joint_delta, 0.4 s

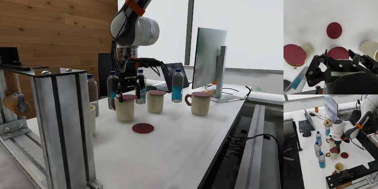R joints -12 30 4 -108 -3 137 9, 620 -89 101, -5 1 -100, 26 97 0, 86. Camera 169 416 303, 59 -77 -25, -79 -61 0

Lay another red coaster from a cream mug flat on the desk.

R465308493246519562450488
